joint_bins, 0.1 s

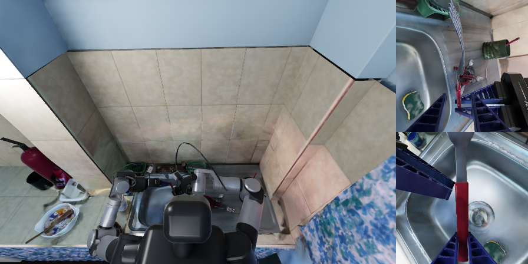R joints -82 -44 61 -113 -74 59 -42, 356 99 143, 22 61 -76, 68 -66 -33, 13. L joints -20 47 10 -111 97 80 65, 389 141 179, 31 -81 -50, -16 -56 81, 33. Camera -111 -69 1156, 70 1 -71, 0 -100 -2

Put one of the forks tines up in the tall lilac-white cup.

128 128 128 128 128 128 128 0 126 126 124 129 125 126 127 68
